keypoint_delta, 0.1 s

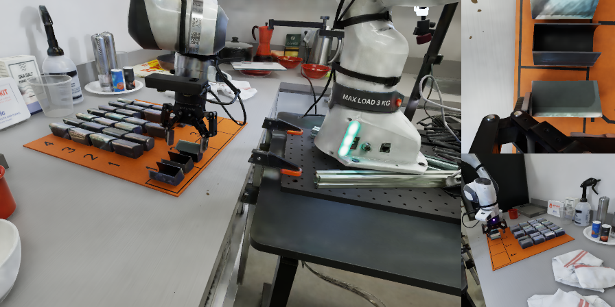R -94 324 578, -8 96 -25, -93 2 37, 88. Camera 350, 3 50 87, 100 -5 0

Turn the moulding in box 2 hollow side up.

R499488478520511548513507554
